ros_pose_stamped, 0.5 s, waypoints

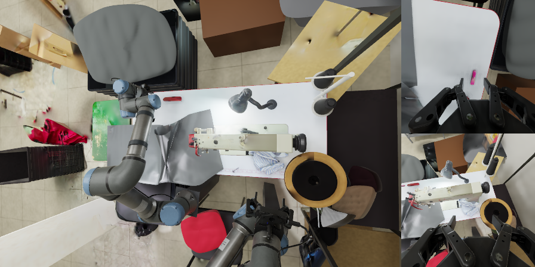R 266 -191 415, 47 -1 -88, -2 -100 0, 87. L 628 572 36, 0 0 -100, 95 30 0, 53. Camera 484 -134 1175, -3 29 -96, 14 -95 -29
right_pose: {position: {x: 0.2664, y: -0.1913, z: 0.4145}, orientation: {x: 0.970, y: -0.010, z: 0.244, w: 0.000}}
right_gripper: {position: 0.0875}
left_pose: {position: {x: 0.6276, y: 0.5715, z: 0.0362}, orientation: {x: -0.593, y: -0.805, z: 0.002, w: 0.001}}
left_gripper: {position: 0.0534}

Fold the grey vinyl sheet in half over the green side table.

left_pose: {position: {x: 0.6291, y: 0.5714, z: 0.0612}, orientation: {x: -0.487, y: -0.874, z: 0.002, w: -0.001}}
left_gripper: {position: 0.0609}
